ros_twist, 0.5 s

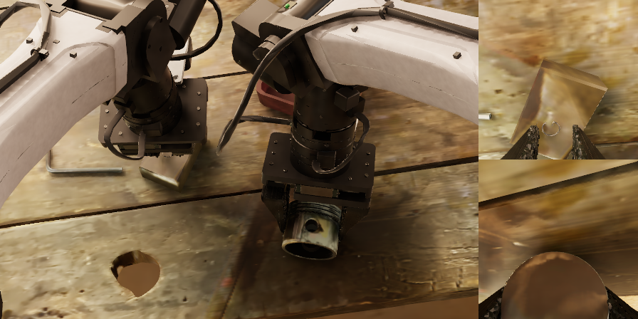R 270 -58 28, -38 16 -91, -33 -94 -2, 55. L 384 73 46, 9 -1 -100, -19 -98 0, 25. Camera -2 6 761, 44 0 -90, -17 -98 -8

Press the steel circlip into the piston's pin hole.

right_twist: {linear: {x: 0.003, y: 0.000, z: 0.001}, angular: {x: 0.00, y: -0.01, z: 0.00}}
right_gripper: {position: 0.014}
left_twist: {linear: {x: 0.000, y: 0.000, z: 0.000}, angular: {x: 0.00, y: 0.00, z: 0.00}}
left_gripper: {position: 0.025}
